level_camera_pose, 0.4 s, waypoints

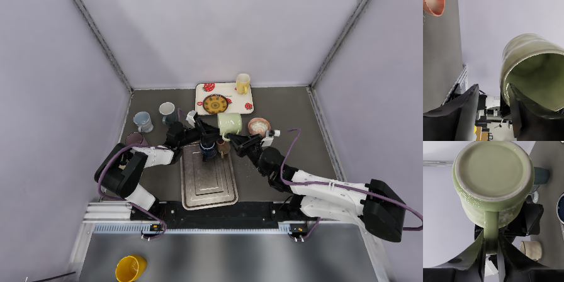R 56 602 354, -47 2 88, 1 100 -2, 14. L 10 656 401, 91 4 41, 2 -100 6, 39. Camera 852, -3 88 48, 100 4 0
R514650338453502588501600498014 L503664350591504541502400506039

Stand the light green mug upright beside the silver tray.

R514651338453502588502600498000 L507661353591502542501400502040
